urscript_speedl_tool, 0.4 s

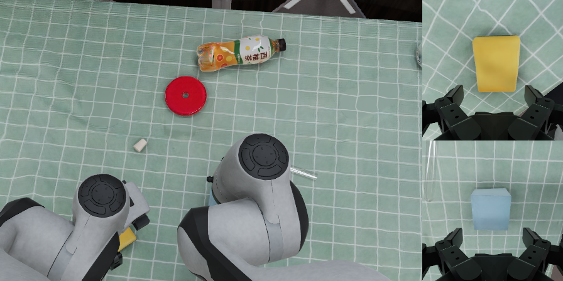R 20 965 153, -15 99 -3, -7 -4 -100, 85. L -233 1024 84, -23 97 -11, 55 4 -83, 85. Camera 1088, 0 96 28, 100 0 0

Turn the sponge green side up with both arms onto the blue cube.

speedl(in_tool([0.013, -0.021, -0.060, 0.01, -0.72, 0.00]), a=5) # right
rq_move(0) # right
speedl(in_tool([0.000, 0.002, 0.052, -0.01, -0.01, -0.02]), a=5) # left
rq_move(0) # left
